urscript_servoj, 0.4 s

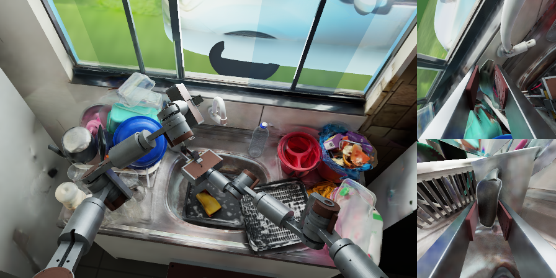R joints -36 112 9 -24 42 -9 22, 632 233 64, 60 77 -21, 76 -64 -15, 24. L joints -146 -84 142 -92 -19 89 1, 722 196 291, 67 -14 -73, -64 -59 -48, 20. Camera -7 43 1299, 50 7 -86, 14 -99 0
servoj([-0.6330, 1.9483, 0.1504, -0.4213, 0.7290, -0.1646, 0.3776]) # right
rq_move(182) # right
servoj([-2.5434, -1.4699, 2.4748, -1.5978, -0.3283, 1.5538, 0.0156]) # left
rq_move(193) # left

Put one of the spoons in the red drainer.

servoj([-0.6373, 1.9425, 0.1562, -0.4289, 0.7315, -0.1605, 0.3722]) # right
rq_move(128) # right
rq_move(230) # left
